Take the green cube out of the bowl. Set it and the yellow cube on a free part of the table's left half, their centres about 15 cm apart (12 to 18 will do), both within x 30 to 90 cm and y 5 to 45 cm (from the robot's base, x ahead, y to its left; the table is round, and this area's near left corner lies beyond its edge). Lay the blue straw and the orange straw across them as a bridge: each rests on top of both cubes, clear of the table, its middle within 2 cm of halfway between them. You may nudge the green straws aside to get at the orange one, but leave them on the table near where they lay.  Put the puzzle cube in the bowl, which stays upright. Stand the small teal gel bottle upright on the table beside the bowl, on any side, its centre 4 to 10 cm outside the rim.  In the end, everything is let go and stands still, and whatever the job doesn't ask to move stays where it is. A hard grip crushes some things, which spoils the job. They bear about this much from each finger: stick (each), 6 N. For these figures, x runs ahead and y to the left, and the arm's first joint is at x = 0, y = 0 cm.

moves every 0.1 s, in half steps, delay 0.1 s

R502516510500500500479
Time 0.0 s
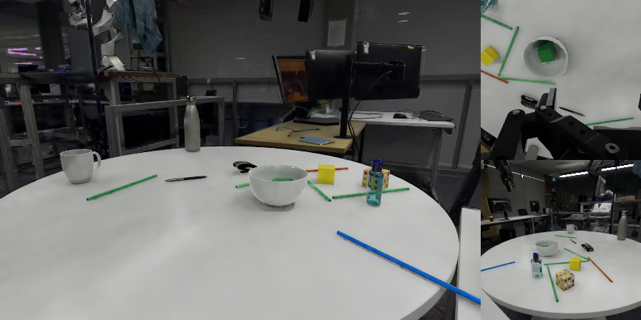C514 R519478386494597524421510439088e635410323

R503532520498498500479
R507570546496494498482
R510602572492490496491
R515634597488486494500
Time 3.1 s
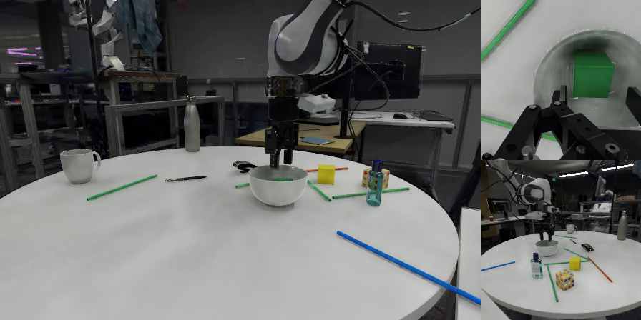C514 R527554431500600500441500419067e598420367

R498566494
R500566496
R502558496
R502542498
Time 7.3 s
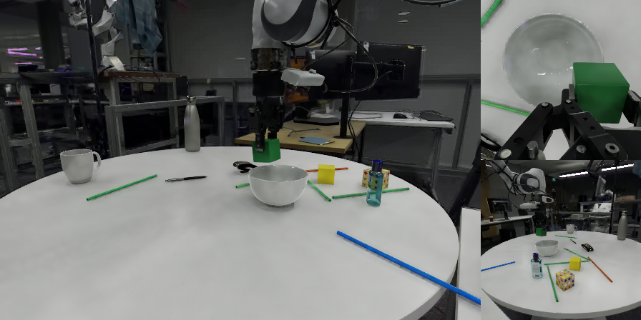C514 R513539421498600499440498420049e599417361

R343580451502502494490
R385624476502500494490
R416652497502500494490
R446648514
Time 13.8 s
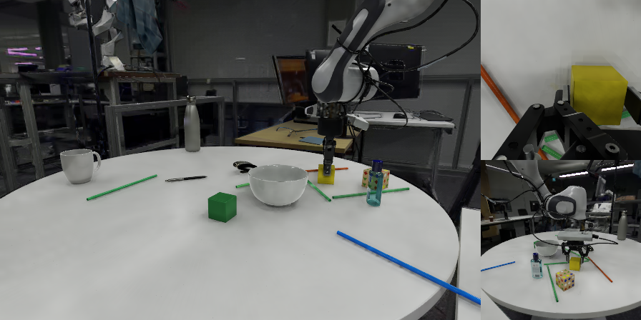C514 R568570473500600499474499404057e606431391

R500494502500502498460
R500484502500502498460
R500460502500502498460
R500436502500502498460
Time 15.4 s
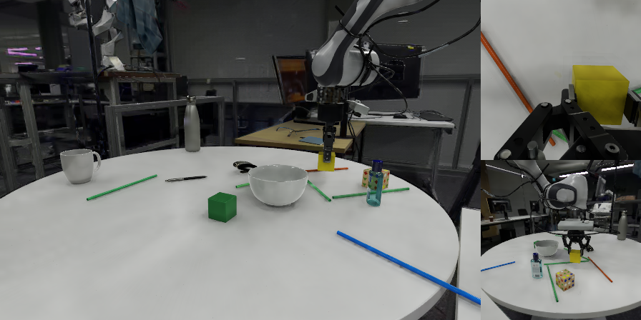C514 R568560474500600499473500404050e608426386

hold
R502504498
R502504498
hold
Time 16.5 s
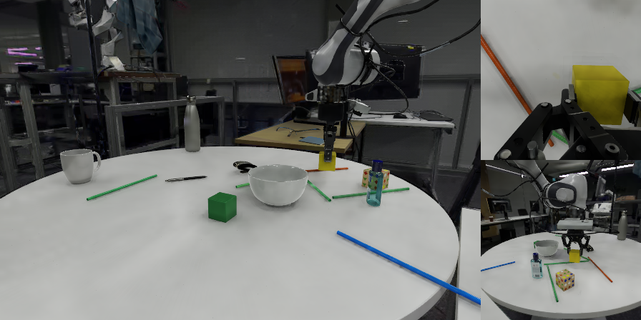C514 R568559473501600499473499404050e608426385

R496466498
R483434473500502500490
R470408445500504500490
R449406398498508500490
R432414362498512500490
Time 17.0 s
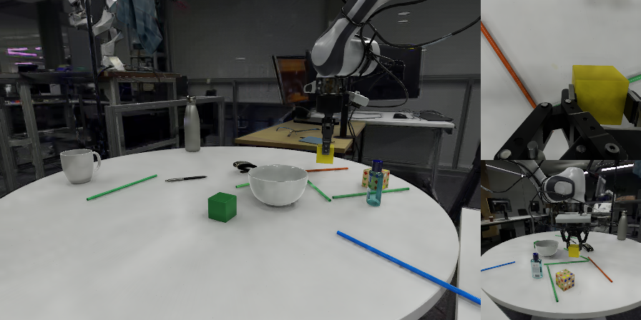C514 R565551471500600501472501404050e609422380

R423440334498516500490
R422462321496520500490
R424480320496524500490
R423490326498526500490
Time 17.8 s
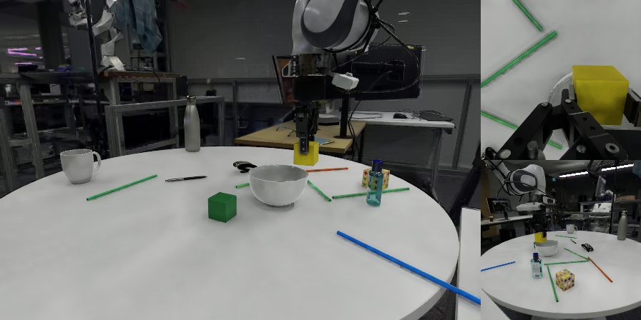C514 R539542423502600500453501411050e610412355

R411510341500524506490
R411520343500524506490
R420544363498520506490
R432566384498516504490
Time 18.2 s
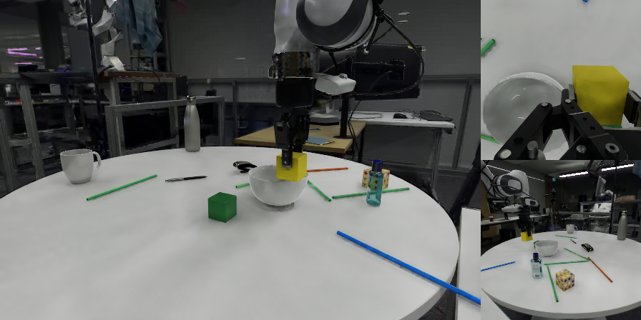C514 R526544399502600501444502417050e609411349

R452594430496510504490
R469618467496506502490
R480620493496504502490
R484610504
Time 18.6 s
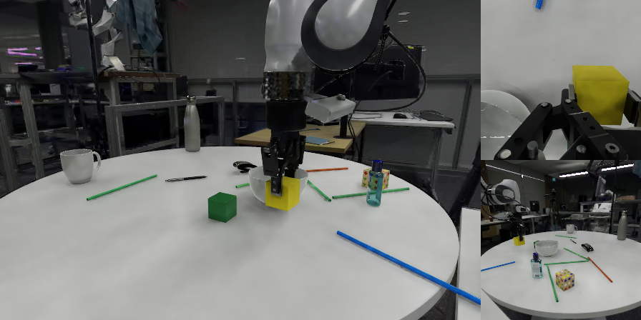C514 R521555386501600502440502420050e604413351

R484586507
R482566507
R480544509
R478532509
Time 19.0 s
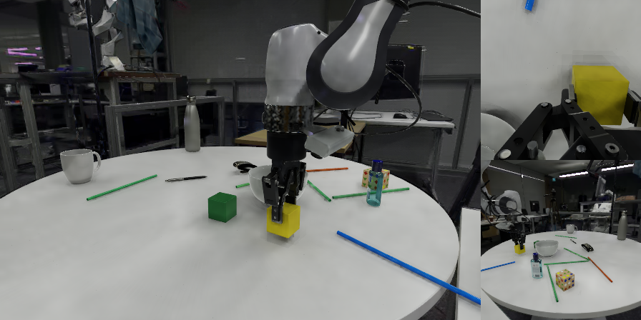C514 R522567385501600500440501420050e596417359

R478522509
R478516511
R480512511
R480510511
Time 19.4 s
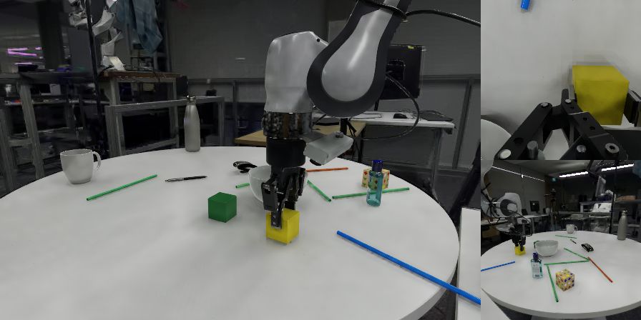C514 R522569385501600500440500420050e595418360

R482510511500502500527
R482512509500502500527
R484500507498500500527
R488488506498500500520
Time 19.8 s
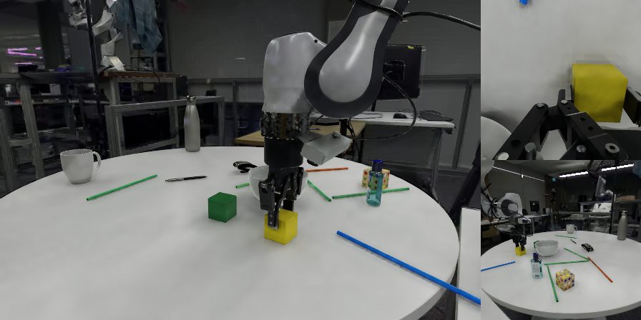C514 R520570386500600500439501420061e594419361

R496462502498500500512
R504438500
R532428485498504498460
R559422472498504498460
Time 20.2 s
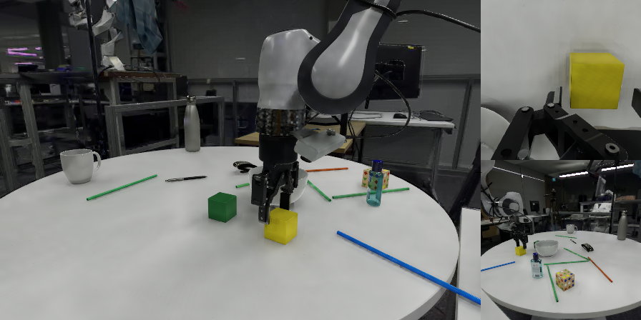C514 R517567387499600501438500421076e595418360

R608438451498512498460
R648456435498520496460
R678476423498528496469
R691488422502532498478
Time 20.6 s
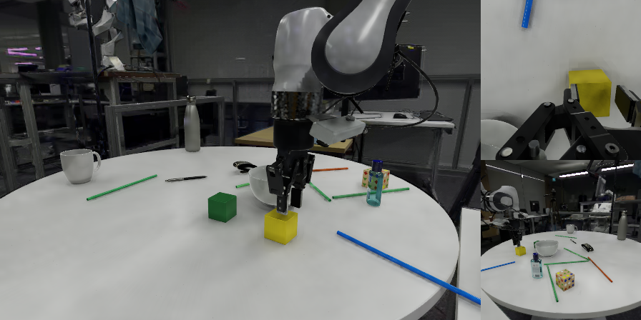C514 R527561381500600498432499427041e603413351

R688500424504532500488
R684508428506532502500
R660516439506526502500
R638522450508520502500
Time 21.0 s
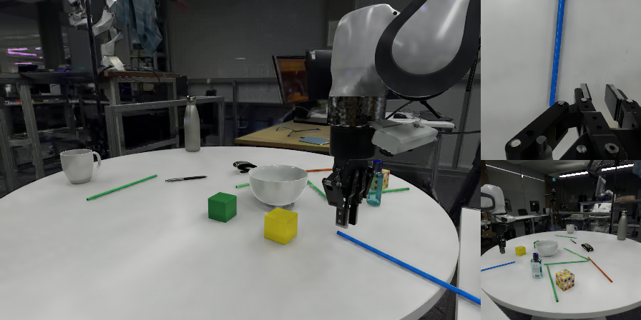C514 R550563369501600496421499439024e615410338

R599522475508512502500e506534312
R576526496510506502500e481532349
R566526510508504500500e476530383
R558522514506502496500e479524417
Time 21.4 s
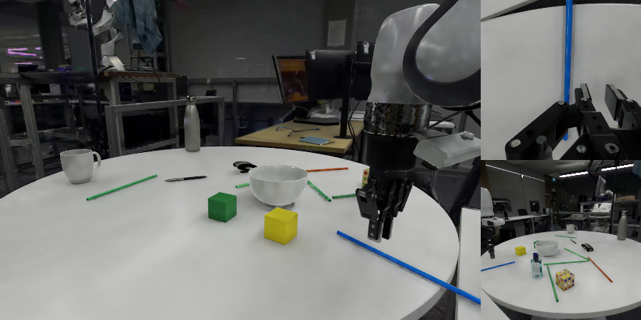C514 R560565362498600497417497445024e618410323

R545514517504500496500
R529504517
R524502513
R522500511
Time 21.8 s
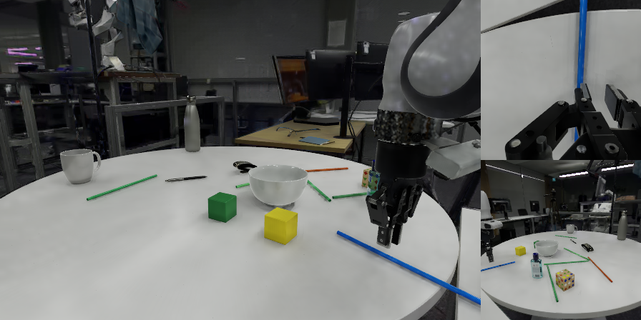C514 R563568363499600499416499446024e616412317

R520500511
R518500511
R514498508
R508498504
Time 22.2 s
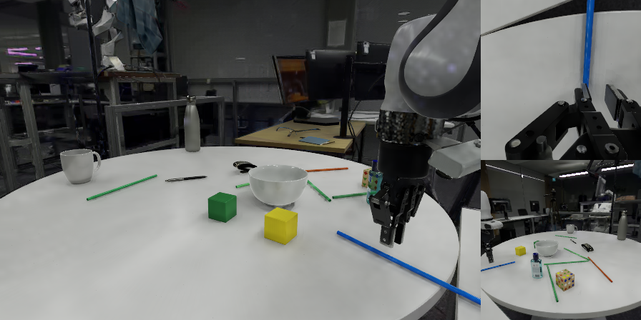C514 R565568364500600499416499445024e616413315

hold
hold
hold
R498502496
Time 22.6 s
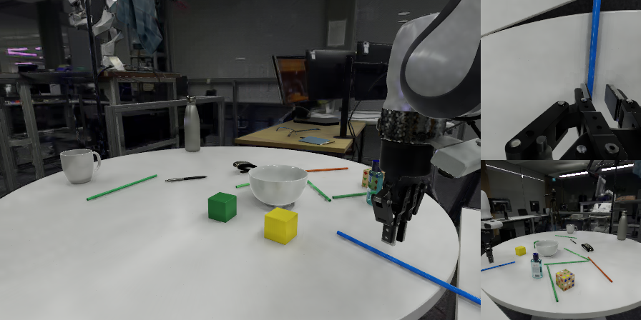C514 R566567365500600500416500445024e616413313

R498502496
R498502496
R498502496
R498502496
R498502496
R498502496
R500516498
R502528500
R500538502
R500546502498500500500
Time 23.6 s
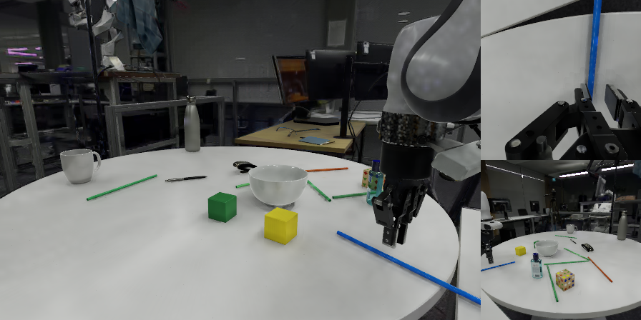C514 R566569364500600501417501445024e614413317

R498542500
R492536494
R486526492496502506500
R480516495498502506500
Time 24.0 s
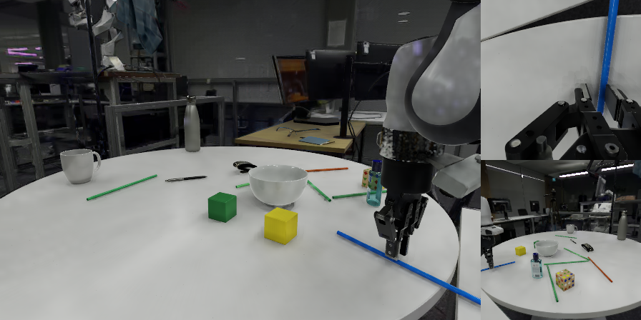C514 R569575365503600500417502444024e606412331

R480508499500502506500
R478504505502502506500e476508493
R480502509502502506500e479508483
R500500500500500500500
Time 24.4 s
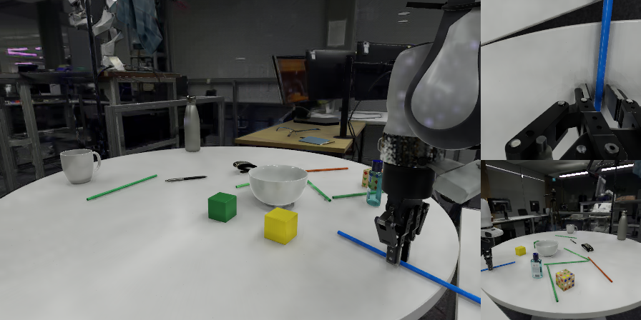C514 R569576363502600498417501445024e604412337

R500500500
R500498502
R500488502
R500488502
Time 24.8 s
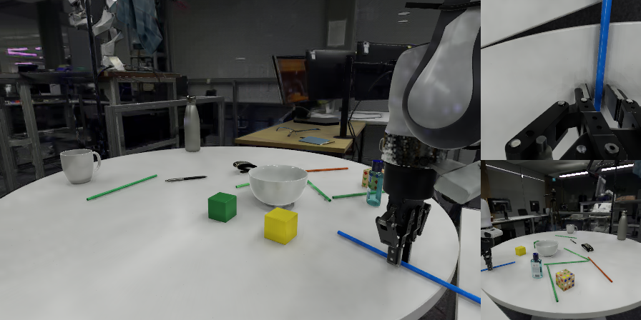C514 R569576363501600498416500445024e604412336

R498488502e510502440
R494488506e508502442
R490490510506498500500
R490492514
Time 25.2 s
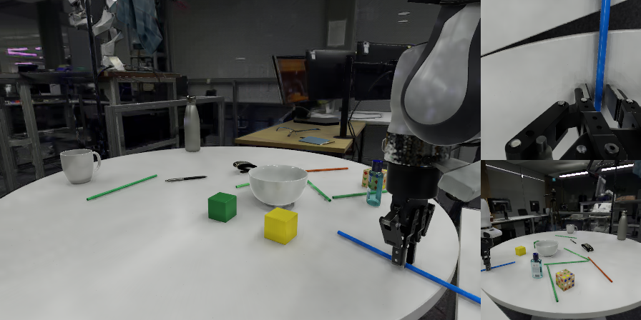C514 R570576361502600496416500446024e605412333

R492492514
R492494512
R492494510
R490494508
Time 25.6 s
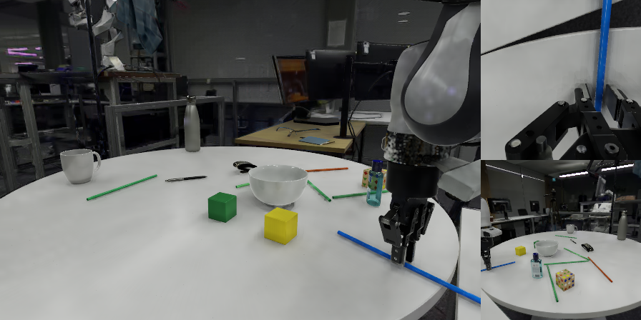C514 R570575362502600497416500446024e606412331

R494496506
R496498504
hold
hold
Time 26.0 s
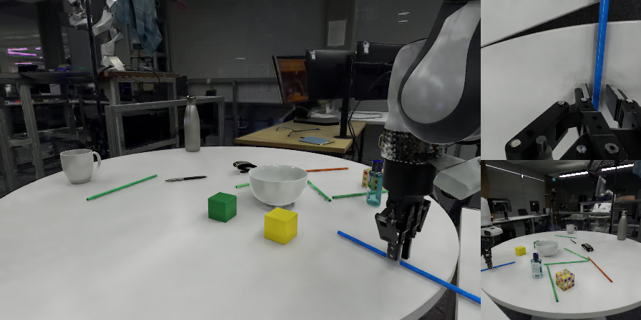C514 R568575363502600498416501445024e606412329

hold
hold
R502502498498498500483
R502502498498498500483
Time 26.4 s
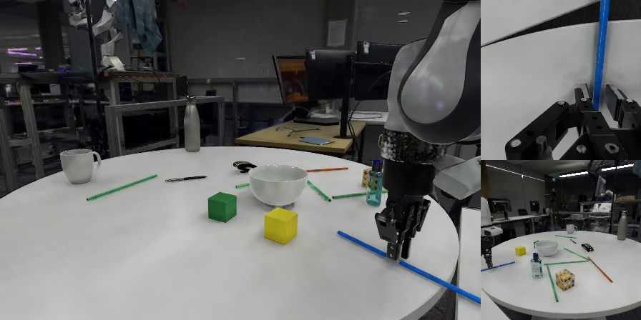C514 R568575363502600499416501445023e606412328

R502502498498500500486
R502502498498500500495
hold
hold
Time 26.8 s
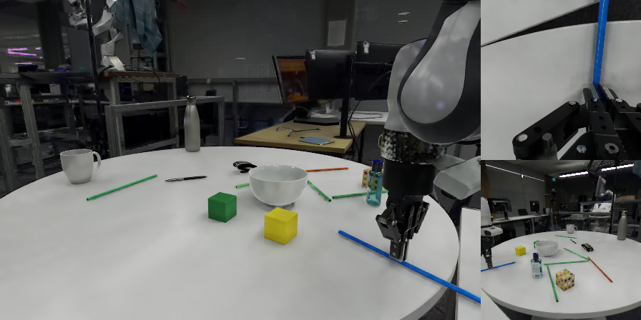C514 R569575363502600498417501445007e606412329

hold
hold
hold
hold
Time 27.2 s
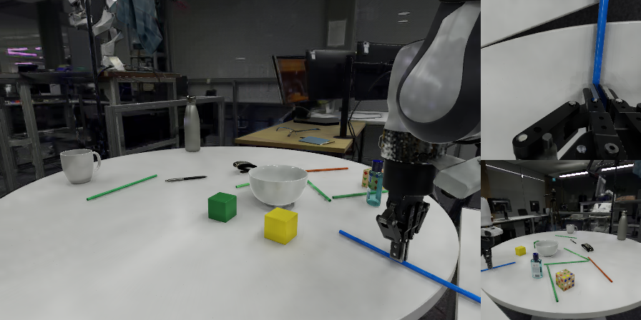C514 R569575363502600498416500445007e606412329

hold
R496498502
R492494504
R488492506
R484488506
R476484509
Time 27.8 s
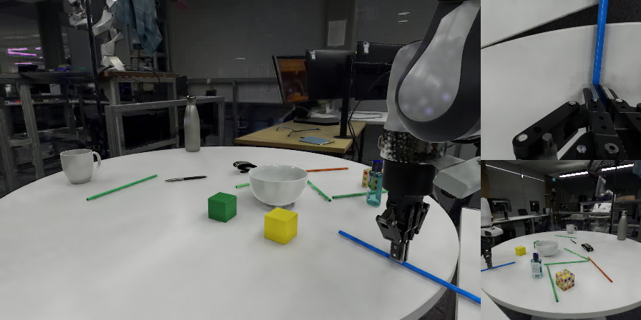C514 R568575363502600496416500445007e606412329

R472480513506500500500
R461472519508500500500e509518402
R455466521508500500500e513522392
R445452524508500502500
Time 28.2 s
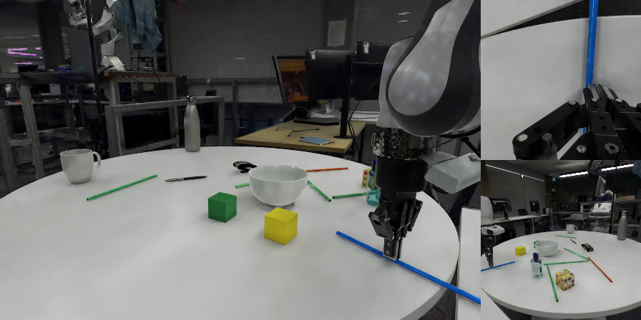C514 R565573363502600495417499445007e606413324

R439440528510502502500
R439428528510502502500
R441420526510502500500
R451414521510502500500
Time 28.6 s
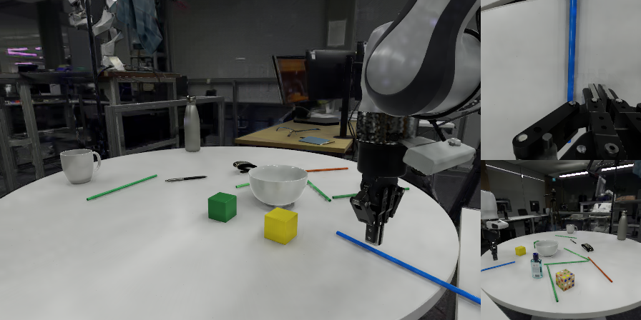C514 R557567365501600496417498444007e608415313

R459412517510504500500
R474432511508504500500
R486452506508504500500
R494472502506504498500e521522453
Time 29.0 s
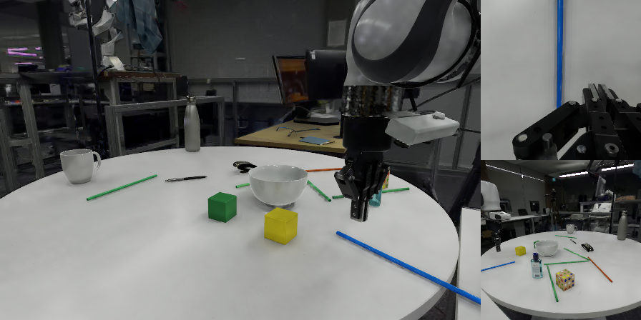C514 R551558368500600497417499444007e613419302

R498482500504504498500
R496486498
R494486498
R494488498
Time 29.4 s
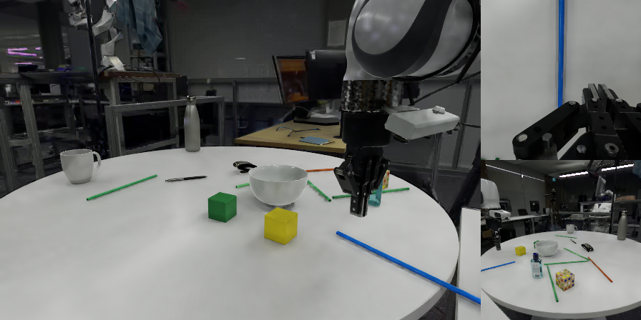C514 R551556368501600499417500444007e614420298

R496490498
R498494498
hold
hold
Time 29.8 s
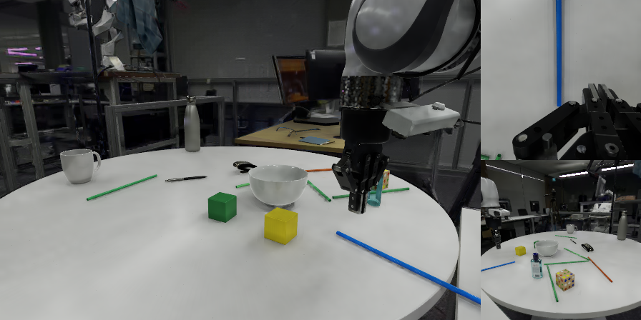C514 R550555368501600500417501445007e615421296

hold
R502504500
R502504500
R502504500
R502504500
R502504500
R502504500
R502502500e502496506
R500496504500500502500e510490512
R498488508502500504500e519482525
R494480512502500506500e531474539
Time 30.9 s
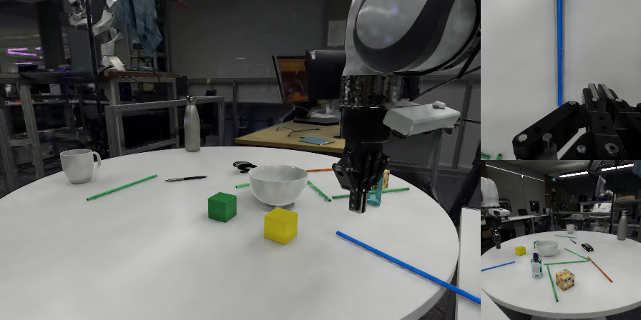C514 R551554368501600500417501445007e616421297

R492476514504500508500e540466553
R494478514504502508500e544460569
R496486516502502508500e545456583
R500496514500502508500e539456597
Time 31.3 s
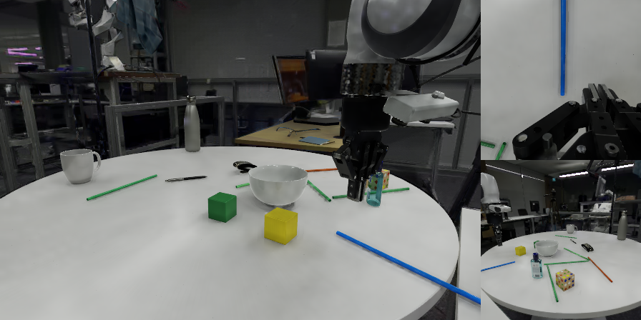C514 R551550371499600501417500445007e621417303

R502508514500502506500e531458607
R506520512e523464613
R510532508e511470612
R512542504498502502500e501476610
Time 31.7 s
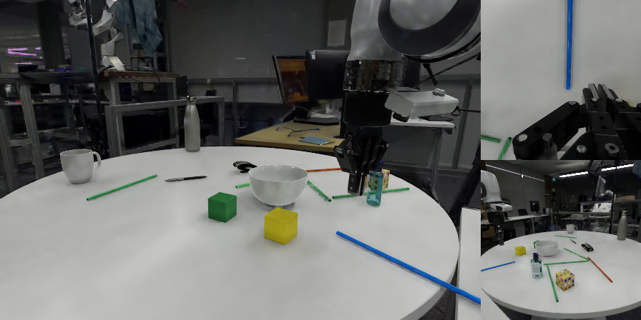C514 R552550375497600502417499445007e626412316

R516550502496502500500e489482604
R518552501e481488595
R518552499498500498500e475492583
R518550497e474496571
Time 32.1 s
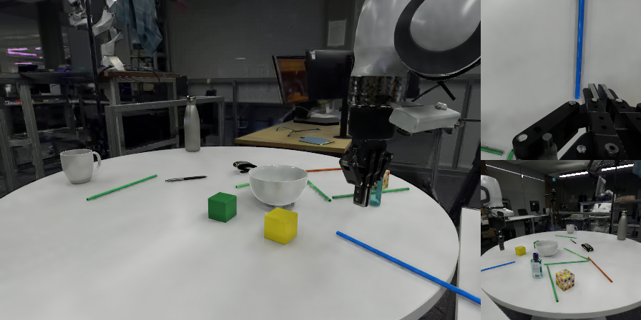C514 R556556376499600500417499445007e626409331

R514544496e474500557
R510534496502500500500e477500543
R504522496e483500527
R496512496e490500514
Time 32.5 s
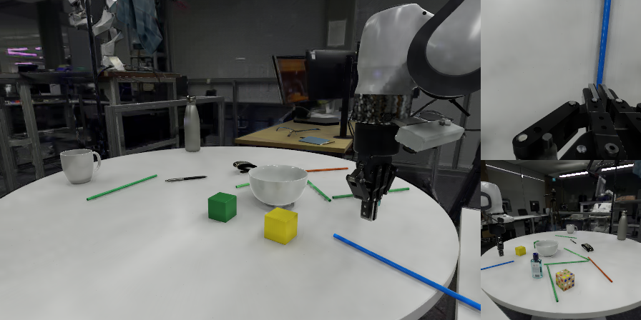C514 R560562375501600499417501444007e623408339

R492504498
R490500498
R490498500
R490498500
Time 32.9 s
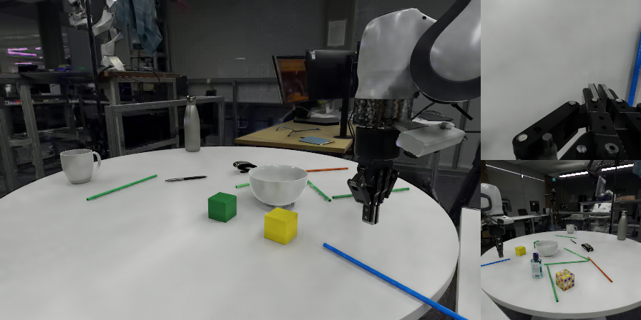C514 R560563375502600499417501444007e622409340

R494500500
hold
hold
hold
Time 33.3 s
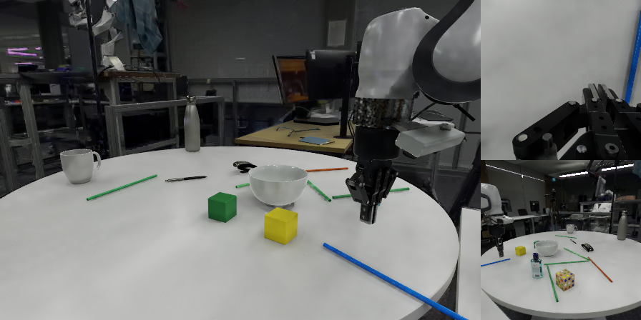C514 R559563375500600500417500445007e622409341

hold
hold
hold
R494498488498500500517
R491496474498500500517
